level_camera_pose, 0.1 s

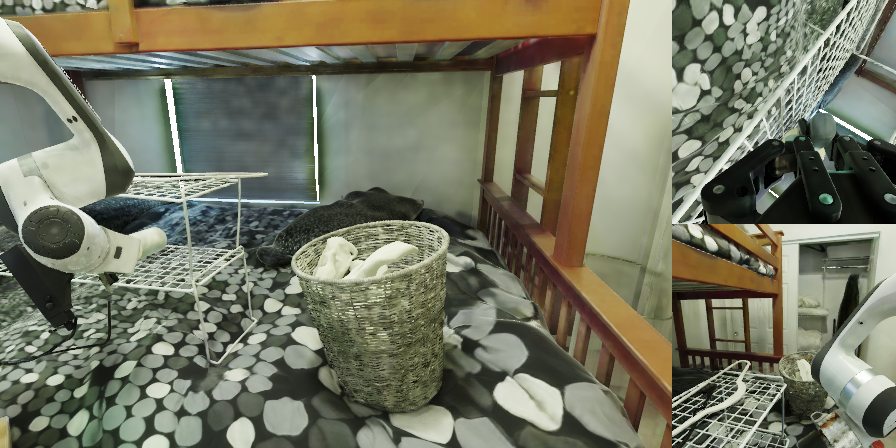R -495 317 772, -38 46 81, -55 -81 20, 18. Camera 524, 0 30 95, 100 1 0
R376579443462546581445419520018

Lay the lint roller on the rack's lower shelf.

R376580447463543582446418518000
